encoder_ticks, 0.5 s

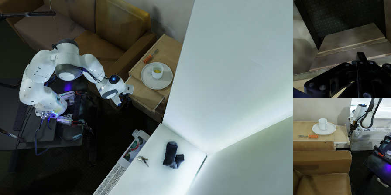R joints 2 41 3 -134 -21 186 -8, 509 97 -1, 17 9 -98, -53 85 -1, 0. Camera 626 -601 1354, 2 46 -89, 100 -6 -1
2073,2509,2077,523,1803,4162,1958,0

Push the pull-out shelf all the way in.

2045,2597,2148,642,1767,4192,1910,0
